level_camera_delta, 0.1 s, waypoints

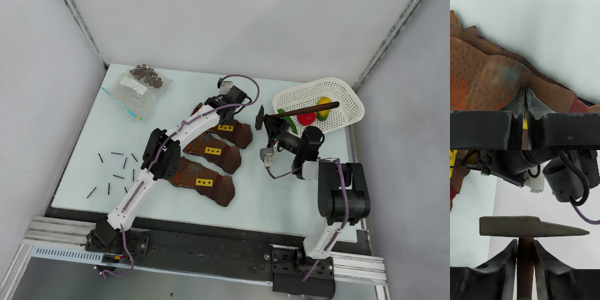R 164 787 528, -81 8 58, -5 -100 6, 20. L 10 916 628, -5 75 65, 100 4 4, 2. Camera 955, 2 89 46, 100 -2 0

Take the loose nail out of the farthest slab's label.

R500500500500500499480 L506494503503500498498
